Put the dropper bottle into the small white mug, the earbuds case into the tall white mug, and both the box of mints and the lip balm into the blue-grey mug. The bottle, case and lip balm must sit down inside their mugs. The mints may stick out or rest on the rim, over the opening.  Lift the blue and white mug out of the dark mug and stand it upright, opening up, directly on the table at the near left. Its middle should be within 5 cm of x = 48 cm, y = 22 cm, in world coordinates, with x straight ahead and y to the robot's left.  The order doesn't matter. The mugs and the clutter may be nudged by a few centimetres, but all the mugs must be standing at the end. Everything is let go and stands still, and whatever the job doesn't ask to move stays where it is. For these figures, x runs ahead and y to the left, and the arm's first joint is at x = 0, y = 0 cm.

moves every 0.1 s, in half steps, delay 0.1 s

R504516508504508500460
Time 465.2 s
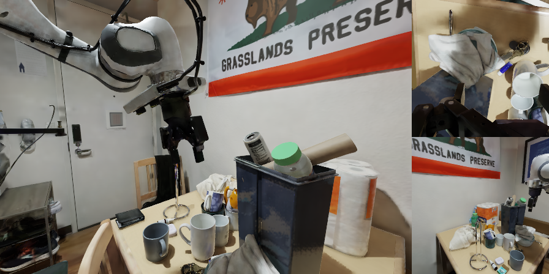C507 R489531350521597490429523567086e373455295

R506532516508514502460
R514566536520530502460
R521596550528542502460
R527622560528546504469
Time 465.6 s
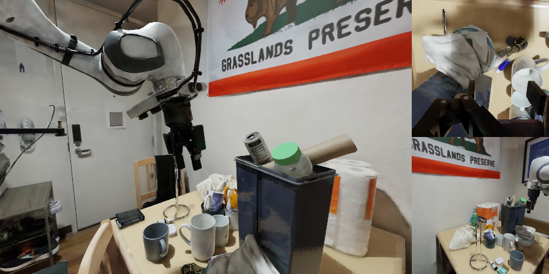C507 R490537354520598494437517575055e376455297

R531638564524544506479
R533644566518544512489
R533646570512544516500
R531638568508548520500
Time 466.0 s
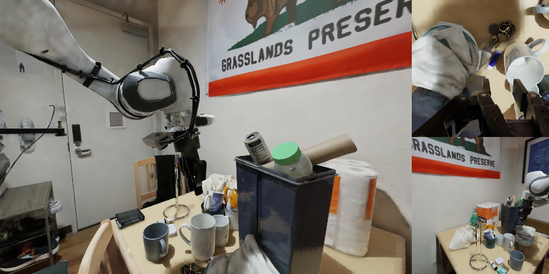C507 R493558363514599501454506589033e386456304

R531626570504550522500
R531606564502546520500
R529590558502542518500
R525568544502530512500
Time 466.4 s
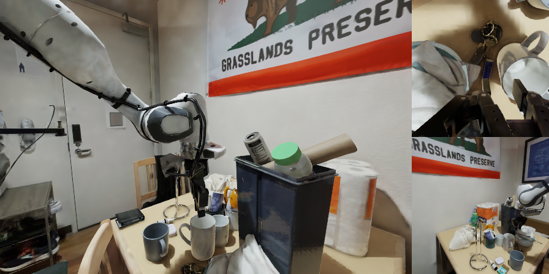C507 R495577370504600500475501597033e400459314

R520552532502522508500
R514528522502514504500
R508510518502508502500
R506500514
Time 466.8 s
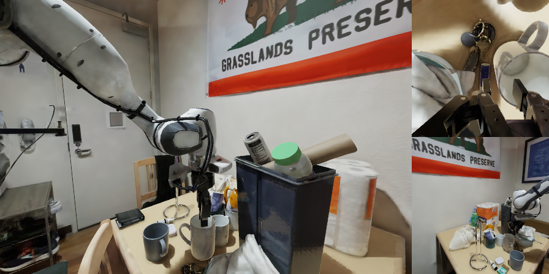C507 R497584373500600499483501599033e407462318

R504496512
R502496512
R502496510
R502498510
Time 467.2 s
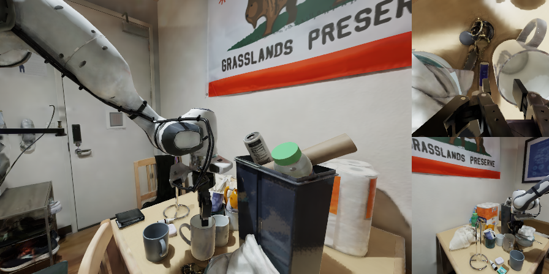C507 R498583374500600500484500599033e407462319

R500500506
hold
hold
hold
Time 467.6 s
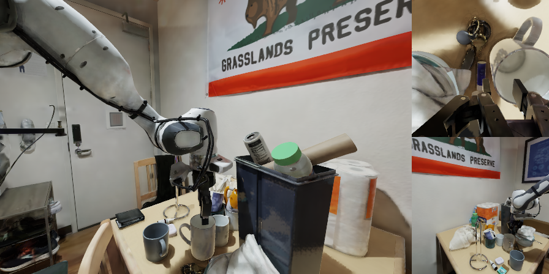C507 R498583375500600500485500599033e408463319

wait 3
R500516498
R502532496
R502548494
R504560494
R504558494
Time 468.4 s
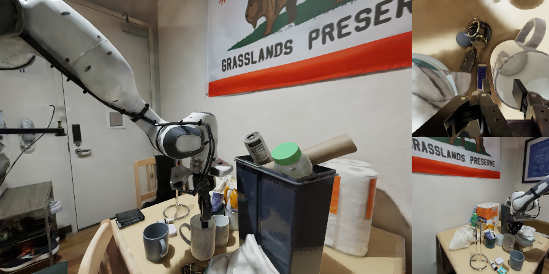C507 R498588375499600500485500599033e410464321

R502552494
R502538494
R500528492
R500516492
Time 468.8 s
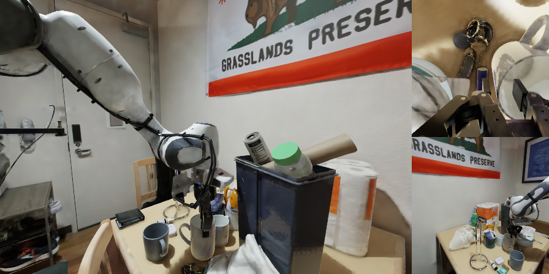C507 R498595375499600499485500599033e413466323

R500508492
R498502492
R498502492
R498502492500500498467
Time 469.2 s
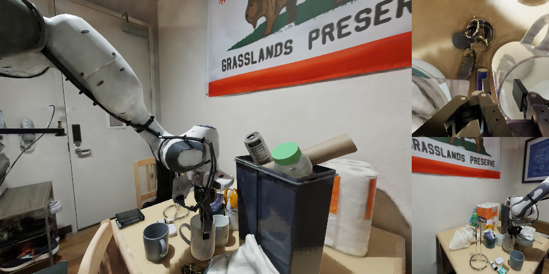C507 R498596375499600499485500599033e413466323

R498502492500500498467
R498502492500500498471
R498500492500500498481
R498498492500500498491
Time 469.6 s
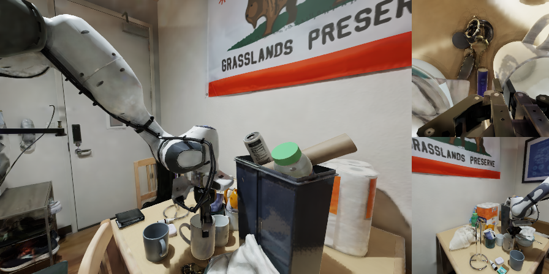C507 R498596375499600500485500599006e413466323

R498498494500498498495
R498498494500498500495
R498498494500498500495
R498498494
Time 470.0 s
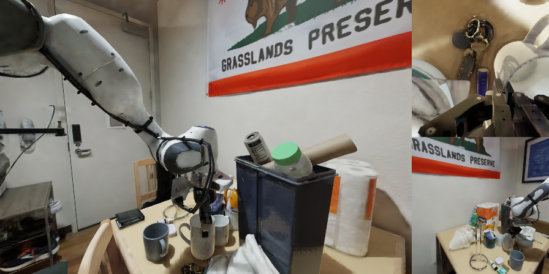C507 R498596375500600500485500599006e413466323

R498498494
R500498496
hold
R492494502
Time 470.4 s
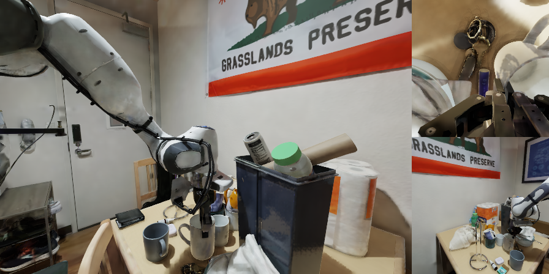C507 R498596374500600500485500599006e413466323

R486488506
R476490510
R470490516
R472494518
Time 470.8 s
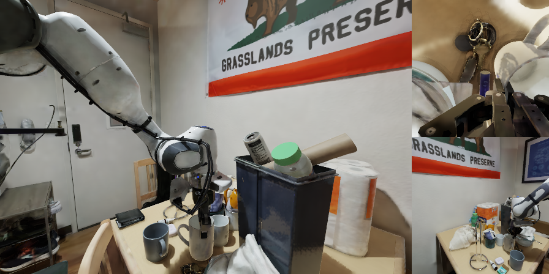C507 R497596373499600500484500599006e412465322

R476498520
R484498518
R488498516
R492498516
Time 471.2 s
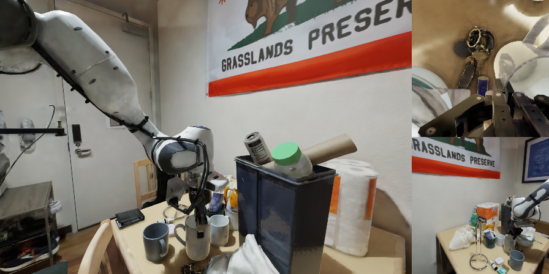C507 R494596374499600500483500599006e411465322

R492498516
R492498516
R492498516
R494498516
R496498512
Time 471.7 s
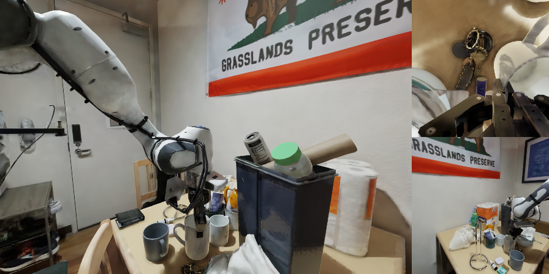C507 R493596375499600500484500599006e411465322

R500498506
R504498502
R506498498
R506498498
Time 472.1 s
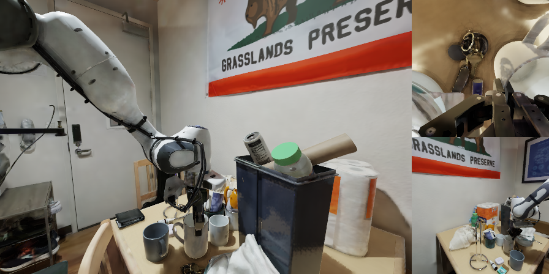C507 R493596376500600500484500599006e410465322

R506498498
R506498498
R508500498
R510502496
R510504496
R512506496
R510506496
R510506496
R510506496500500500529
R510506496500500500529
R510506496500500500526
R506506494498500502516
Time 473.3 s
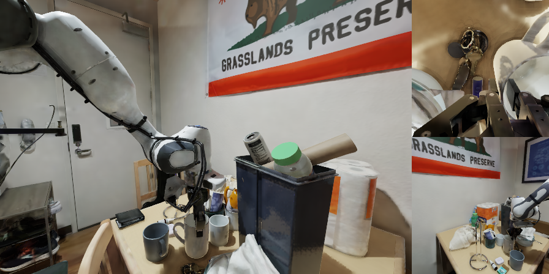C507 R494596376501600501485500599028e410465322

R504506496498500502506
R502506500
R502506502
R502504502
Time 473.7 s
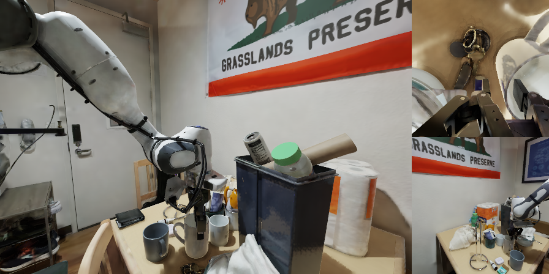C507 R494596375500600500485500599034e411465322

hold
hold
hold
hold
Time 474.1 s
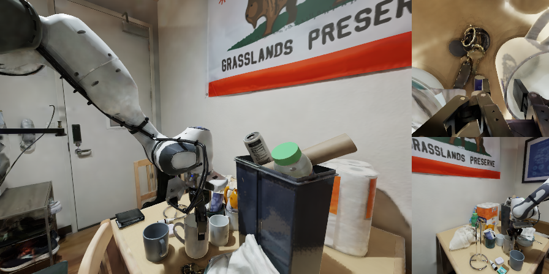C507 R495597376500600500485500599034e411465323

R496478498
R498460500
R498436500
R496416498
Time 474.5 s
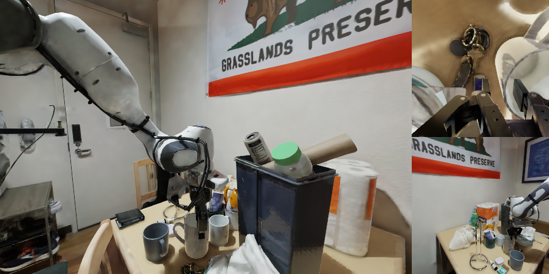C507 R495593376499600499485501599034e410464321

R504394490510502486500
R514378482520506474500
R528394470518512470500
R537416460514516468500
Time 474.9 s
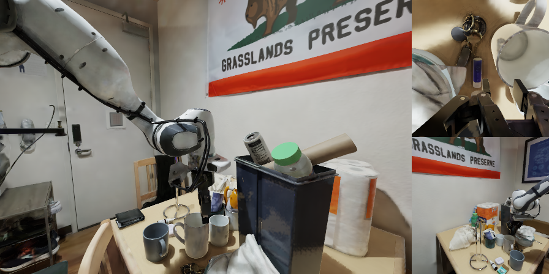C507 R501577375509599505487496599034e405461317

R541464461500522478500
R542502467488524488500
R538552483484522496500
R540584497484518500500
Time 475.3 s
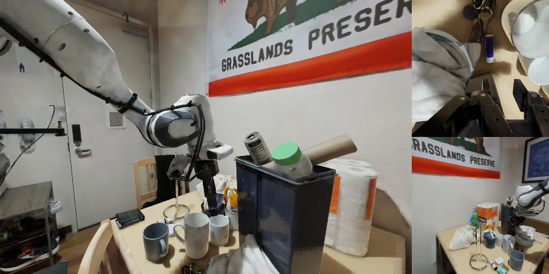C507 R506574370517599500496501600034e404461316

R538618509488514502500
R538636517492510500500
R536634522496506498500
R532622522
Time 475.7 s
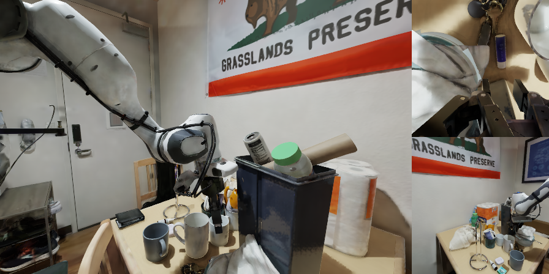C507 R510594370514599493501507600034e414467323

R526594522
R522568520
R516538516502502494500
R512516514502502494500
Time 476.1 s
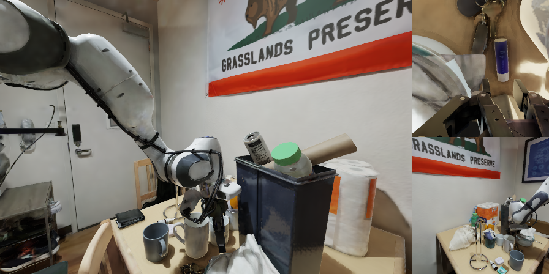C507 R513605371514599492501508600034e420472327

R508502512502502494500
R506498510504502496500
R504498510
R502498508
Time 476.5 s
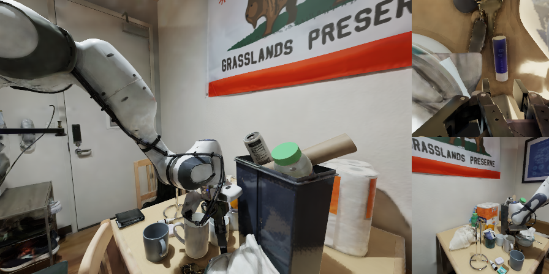C507 R514605371515599492501508600034e421473328

R500500506
R498502504
R496502502
R494502500
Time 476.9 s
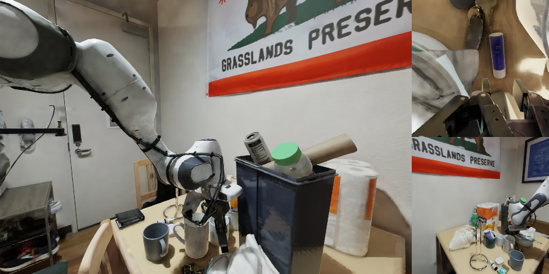C507 R514605372516598493502507600034e421473328

R494502500
R494502500
R494500500
R496500500
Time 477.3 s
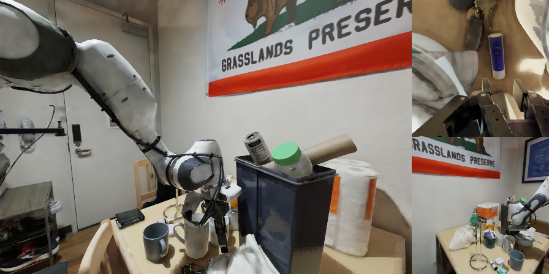C507 R514606372516598493502507600034e421473328

hold
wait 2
R500510500
R500522502
R500534504
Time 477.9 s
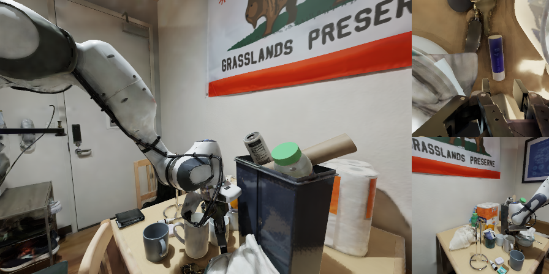C507 R513606372516599493503506600034e422474329

R502544504
R506548504
R510548502
R512546502
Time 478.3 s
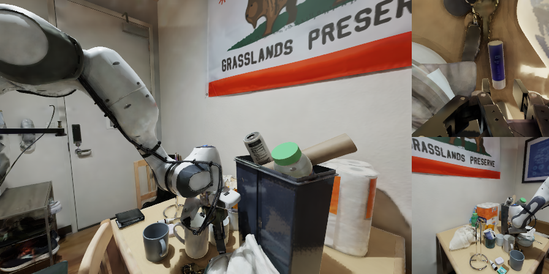C507 R513612372516599494502506600034e423475330

R512546502
R512540500
R514536498
R514526498
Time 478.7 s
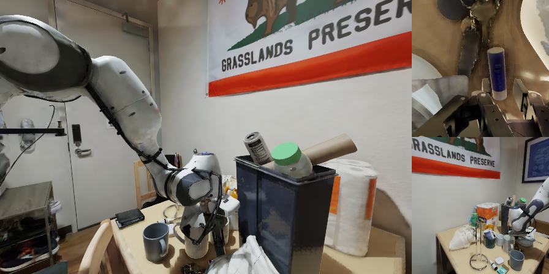C507 R513617373516599494502506600034e425478331

R514520498
R514514500
R514512500
R514512500
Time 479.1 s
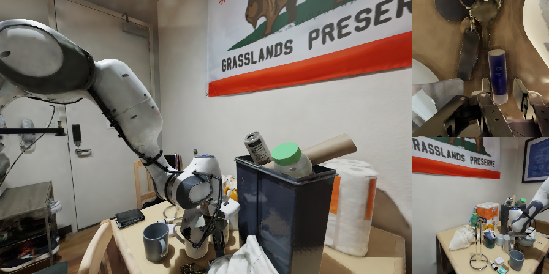C507 R513618373516599494502506600034e426479332

R514512500
R512510500
R508508500
R504504498500500500467
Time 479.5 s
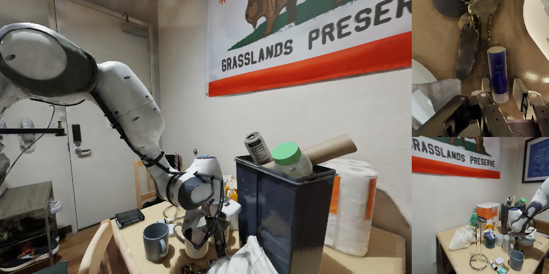C507 R514619373516598494502506600032e427480333

R502500498500500500466
R498498498500500500470
R496498498500498502480
R496498500500498502483
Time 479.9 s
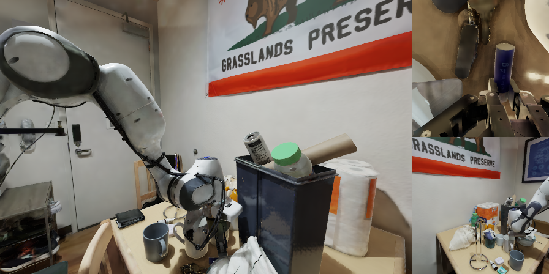C507 R515619373516598494503506600018e427480333

R496498500500498502483
R496498500500498502483
R496498500
R496498500
R496498500
hold
R496484500
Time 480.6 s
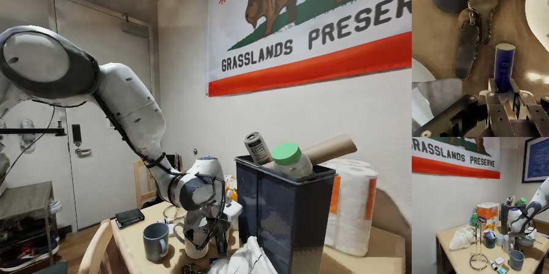C507 R515619372516599494502506600018e427480333

R496468502
R494454502
R492444506
R490436504
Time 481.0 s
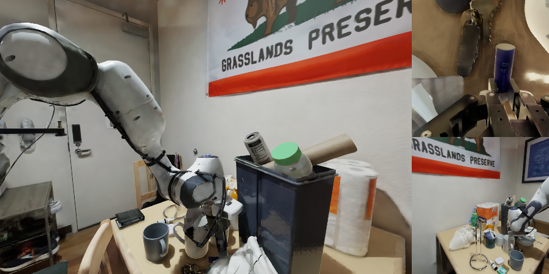C507 R515616373515599493502507600018e426479332

R488432502
R482424494
R476418490
R462412477502504498490
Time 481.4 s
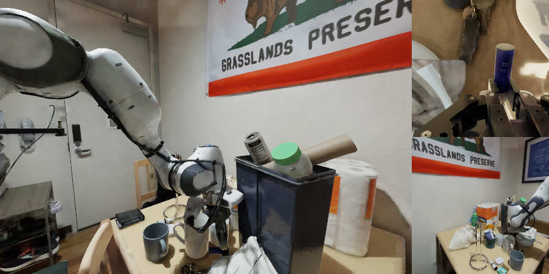C507 R515608373515599493502507600018e422474329

R450406469502508498490
R433400453502512498490
R421394439502518498490
R401390433502526496490
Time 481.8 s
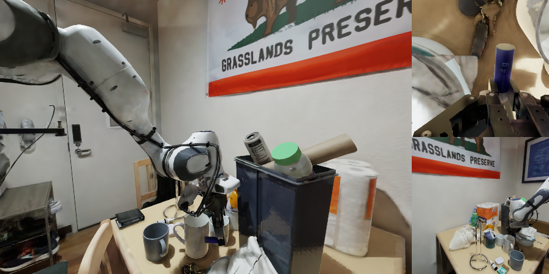C507 R509595369514599492505507600018e414467323

R385388432500532494490
R365406458500540490490
R352424486500546486490
R340456526500552482490
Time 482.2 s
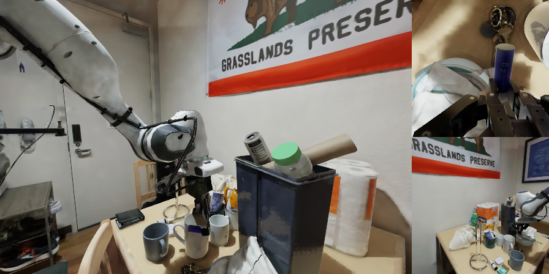C507 R495581362515598489522508597018e399459314

R333480556500556478490
R341506574500552476490
R355522580500548476490
R387536570502536478490
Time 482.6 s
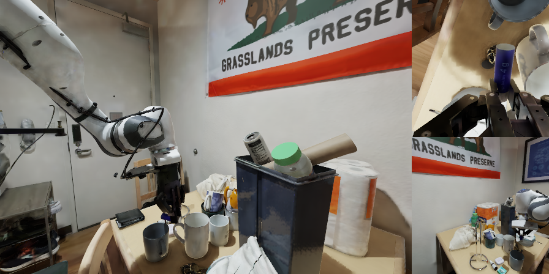C507 R469581374521596482548506587018e388456310

R417544563502526480490
R447544545502520484490
R468544536502518486490
R486532524504512490490
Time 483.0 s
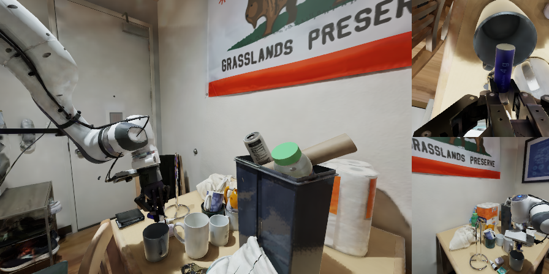C507 R459587379526594478557504582018e388457313

R496520520506508494490
R500508518506504496490
R502502518508502496490
R504500520508502496490
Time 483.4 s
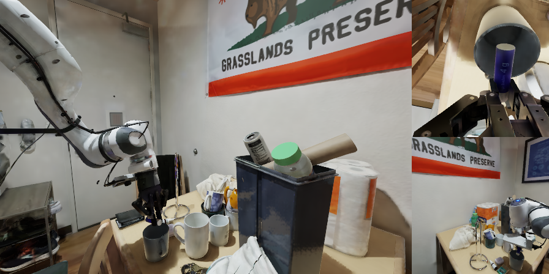C507 R459589379526594477559504581018e389457315

R504500520508502496490
R502502514506502496490
R502502510
R500504504
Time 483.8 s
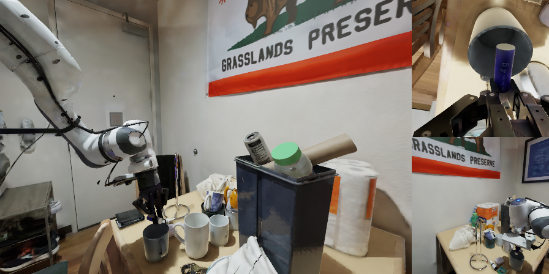C507 R459589382527594480559500580018e389457315

hold
hold
hold
hold
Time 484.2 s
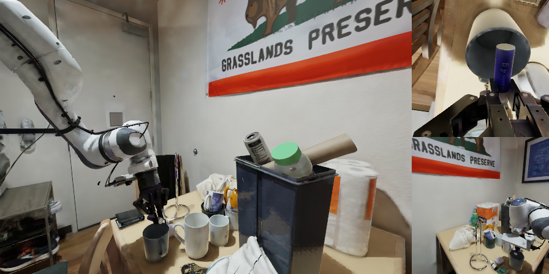C507 R459589382527594480560500580018e389457315

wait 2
R500516498
R502532496
R502550496
R500562496
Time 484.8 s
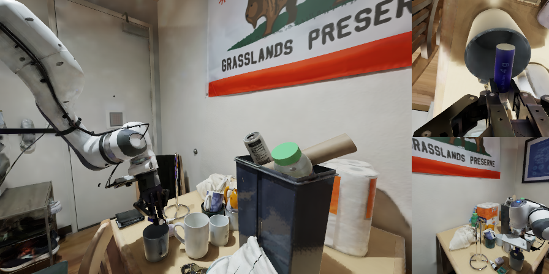C507 R459592382528594480559499580018e391458317

R500566496
R500566498
R500558498
R502550498
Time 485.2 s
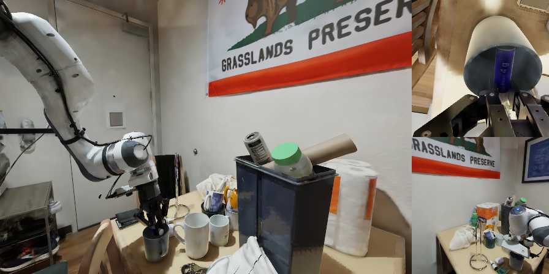C507 R459601382528594480559500581018e396460321

R502536500
R504526500
R506512502
R506504504
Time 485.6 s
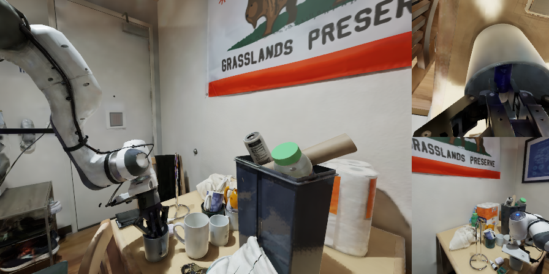C507 R459606381527594480559500580018e399461324

R506500504
R506498504
R506498504500500500514
R506498504500498500508
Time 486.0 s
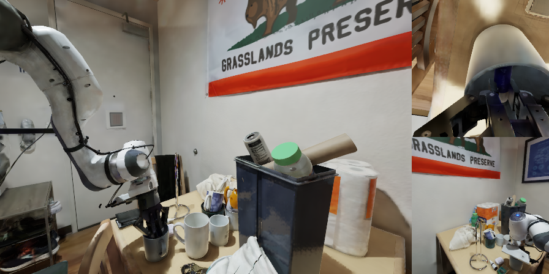C507 R459606381527594480559500580018e399461324

R506500502498498500508
hold
hold
hold
